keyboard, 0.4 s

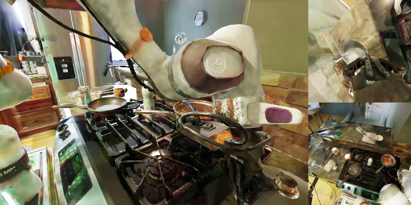R 171 298 194, 6 92 -38, -12 38 92, 4. Camera 378, 0 36 93, 100 1 0

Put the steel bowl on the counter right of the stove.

> f25 s2 x4
